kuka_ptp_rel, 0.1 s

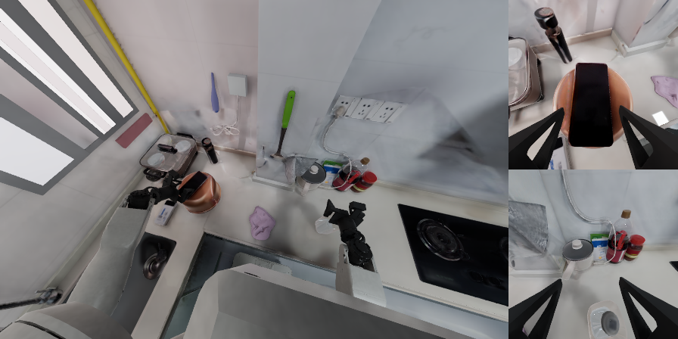R joints 31 -2 -2 125 -5 -26 0, 447 -240 487, 93 1 -36, -1 -100 -3, 89. L joints -36 26 32 -112 10 33 43, 370 496 442, 69 -23 -69, -32 -95 0, 88. Torso joints -88. Base. Head 14 57. Camera 143 75 1102, 53 14 -84, 25 -97 0

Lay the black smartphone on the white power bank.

L: PTP_REL {A1 1.12, A2 0.30, A3 -1.39, A4 1.07, A5 -0.29, A6 -0.33, A7 -0.40}
L: GRIP(90.0)
